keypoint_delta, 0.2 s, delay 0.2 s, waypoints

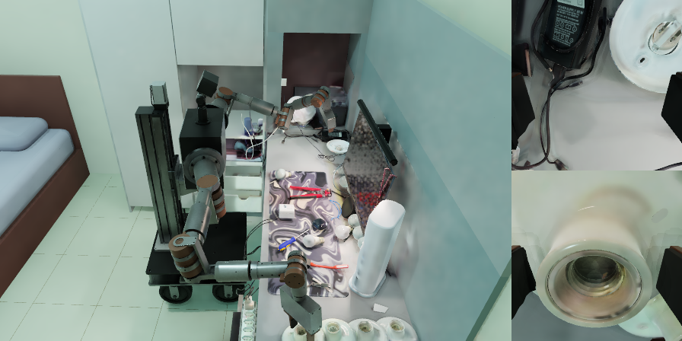R 147 1101 705, 10 98 -16, 56 -19 -80, 72. L 405 984 1888, 22 88 42, 24 37 -90, 72. Base. Camera 1157, 0 56 83, 100 0 0

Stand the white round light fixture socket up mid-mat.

R500502500505499493496501504 L500500500500500499500501499 B500500500
